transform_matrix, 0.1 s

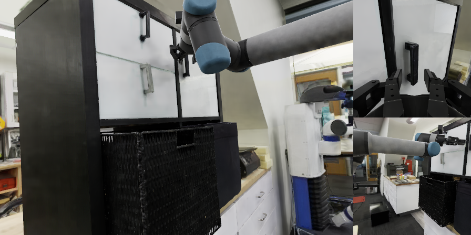R 755 -138 603, 61 -78 -18, -79 -61 0, 37. Camera 376 524 370, 56 -83 4, -83 -56 -7
matrix: 0.107 -0.789 0.606 0.755 -0.142 -0.615 -0.776 -0.138 0.984 -0.003 -0.178 0.603; gripper: 0.037

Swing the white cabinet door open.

matrix: 0.107 -0.786 0.610 0.765 -0.141 -0.619 -0.773 -0.163 0.984 -0.004 -0.177 0.603
